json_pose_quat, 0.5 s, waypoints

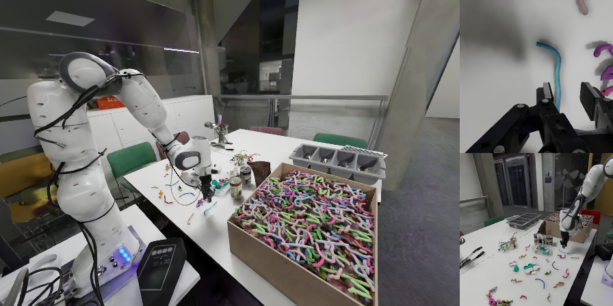R 405 -77 74, -3 0 -100, 9 100 0, 34. Camera 6 -647 641, 66 63 -41, 66 -74 -7
{"arm": {"position": [0.405, -0.077, 0.074], "rotation": [0.014, -0.046, -0.999, 0.001], "gripper": 0.034}}

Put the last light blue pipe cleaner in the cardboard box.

{"arm": {"position": [0.406, -0.077, 0.012], "rotation": [0.000, -0.044, -0.999, 0.001]}}
